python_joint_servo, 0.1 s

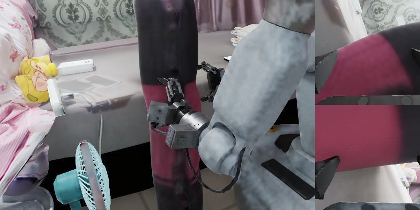R joints -39 88 -72 61 -37 6 29, 190 371 8, 19 98 -5, 47 -5 88, 98. L joints -60 50 152 -66 -130 -6 80, 114 533 50, 100 8 4, -1 -30 96, 98. Camera -463 773 353, 81 -35 -48, -42 -91 -6
right.servo_j([-0.674, 1.542, -1.251, 1.067, -0.645, 0.107, 0.513])
right.gripper.move(0.098)
left.servo_j([-1.044, 0.879, 2.657, -1.155, -2.267, -0.109, 1.402])
left.gripper.move(0.098)

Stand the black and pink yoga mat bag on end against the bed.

right.servo_j([-0.685, 1.550, -1.245, 1.064, -0.675, 0.123, 0.504])
left.servo_j([-1.054, 0.888, 2.664, -1.145, -2.250, -0.100, 1.400])
